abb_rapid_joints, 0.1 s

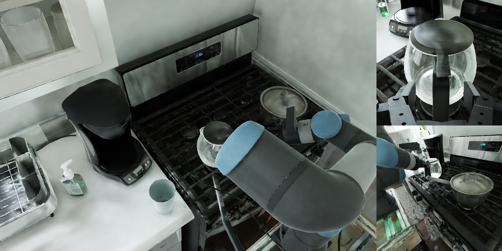R joints -263 -121 146 -72 -44 -142, 321 -52 186, 66 56 -50, 64 -77 -1, 52. Camera -59 516 991, 53 -38 -75, -58 -81 0
MoveAbsJ [-263.0,-121.1,146.2,-71.5,-43.6,-142.0], vmax, fine, tool0;
g_MoveTo 51.7;

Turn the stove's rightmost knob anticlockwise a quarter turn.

MoveAbsJ [-263.8,-121.4,145.5,-70.3,-44.1,-142.9], vmax, fine, tool0;
